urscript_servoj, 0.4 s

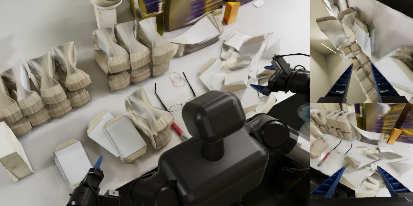R joints 50 -44 -70 -130 64 -66 52, 236 -409 180, 74 32 -59, 37 -93 -4, 101. L joints 43 38 49 -133 -61 -65 83, 247 304 145, 66 -61 -44, -4 56 -83, 51. Camera -317 385 1667, 39 -23 -89, -50 -87 0
servoj([0.8781, -0.7625, -1.2164, -2.2759, 1.1165, -1.1442, 0.9074]) # right
rq_move(0) # right
servoj([0.7581, 0.6636, 0.8486, -2.3294, -1.0585, -1.1366, 1.4536]) # left
rq_move(127) # left

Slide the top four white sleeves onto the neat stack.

servoj([0.9140, 0.6939, 0.4304, -2.3688, -0.8371, -0.8742, 1.8134]) # left
rq_move(128) # left
